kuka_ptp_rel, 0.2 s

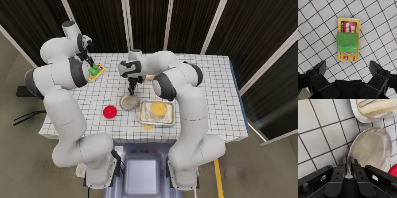R joints 18 40 14 -101 9 122 87, 477 90 27, -39 11 -91, -86 31 41, 7. L joints 17 29 -3 -99 2 127 2, 645 416 150, 0 -1 -100, -56 -83 1, 85. Camera -155 -32 1107, 47 0 -88, 2 -100 1

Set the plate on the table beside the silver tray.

R: PTP_REL {A1 0.02, A2 0.02, A3 -0.02, A4 -0.02, A5 0.03, A6 0.08, A7 0.03}
R: GRIP(0.1)
L: GRIP(84.9)
